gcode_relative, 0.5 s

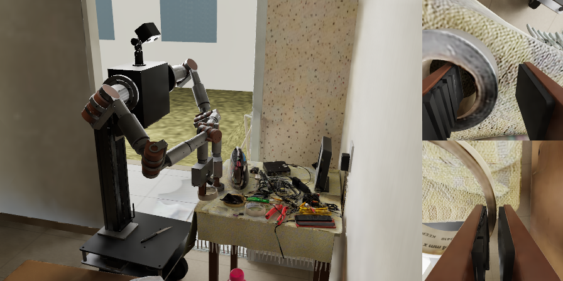R 391 -275 81, -1 -1 -100, -2 -100 1, 7. L 379 -52 24, -1 -1 -100, -42 91 0, 37. Camera 933 -1683 876, -32 88 -34, 94 34 0

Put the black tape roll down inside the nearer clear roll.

T1 G91 G1 X0.0 Y0.0 Z0.0 A0.0 B0.0 C0.0 S0.0
T2 G91 G1 X-1.6 Y-1.4 Z26.9 A0.0 B0.0 C0.0 S34.9
